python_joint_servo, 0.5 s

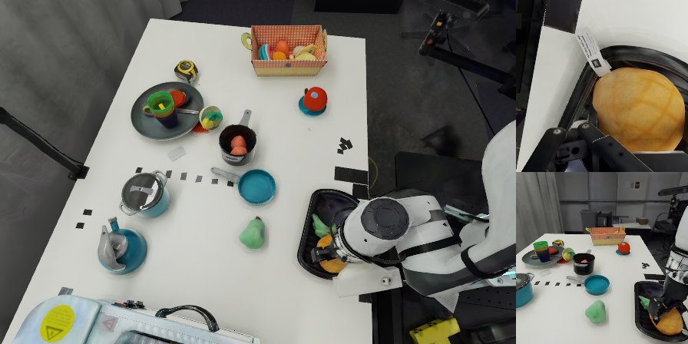R joints 3 13 6 -156 -11 170 92, 385 81 44, 0 0 -100, 95 31 0, 74. Camera 563 245 832, 7 -43 -90, -99 -16 0
arm.servo_j([0.054, 0.235, 0.106, -2.718, -0.195, 2.962, 1.599])
arm.gripper.move(0.074)

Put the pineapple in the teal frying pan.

arm.servo_j([0.051, 0.222, 0.109, -2.732, -0.192, 2.964, 1.596])
arm.gripper.move(0.048)
